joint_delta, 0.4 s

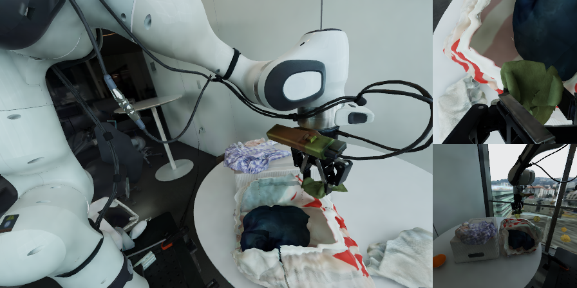R joints -4 8 -13 -119 2 127 -16, 544 -161 238, -2 -1 -100, 5 100 -1, 55. Camera 190 -397 564, 37 84 -39, 86 -47 -20

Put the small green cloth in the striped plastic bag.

R483508493429517587473462
